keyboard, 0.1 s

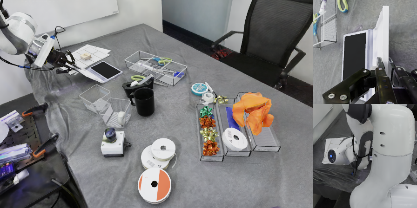R -428 525 855, 71 69 13, -53 64 -56, 11. Camera 611, -4 68 74, 100 6 0

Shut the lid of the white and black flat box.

> d3 r4 w3 k2 j2 x11
